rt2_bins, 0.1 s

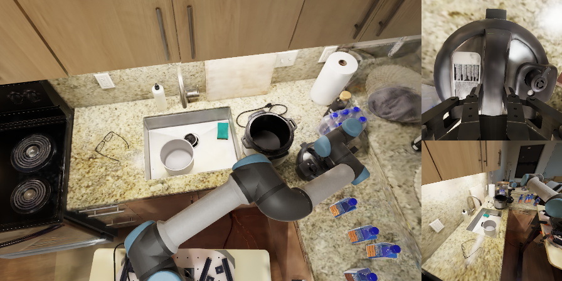R 563 -694 287, -1 1 -100, -54 84 1, 28. Camera 39 -131 1501, 45 0 -89, -1 -100 0

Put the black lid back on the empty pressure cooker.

0 128 128 143 128 128 137 255
